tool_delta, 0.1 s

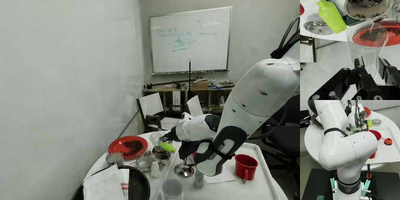R 49 411 701, -49 53 69, -82 0 -57, 24. Camera 563, -2 27 96, 100 6 0

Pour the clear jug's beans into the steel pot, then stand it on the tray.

R498501502500502500476
